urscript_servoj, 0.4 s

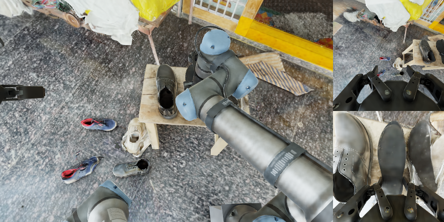R joints -58 -98 -108 -63 90 25, 506 -140 578, 1 0 -100, 12 -99 0, 64. L joints -45 -54 -110 -84 70 40, 379 362 850, 49 1 -87, 0 -100 0, 88. Camera 134 7 1292, 39 -2 -92, -3 -100 1
servoj([-1.0095, -1.7152, -1.8830, -1.1065, 1.5649, 0.4295]) # right
rq_move(69) # right
servoj([-0.7917, -0.9417, -1.9241, -1.4602, 1.2302, 0.6933]) # left
rq_move(0) # left

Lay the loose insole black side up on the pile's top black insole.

servoj([-1.1343, -1.7547, -1.8644, -1.1102, 1.4903, 0.0834]) # right
rq_move(186) # right
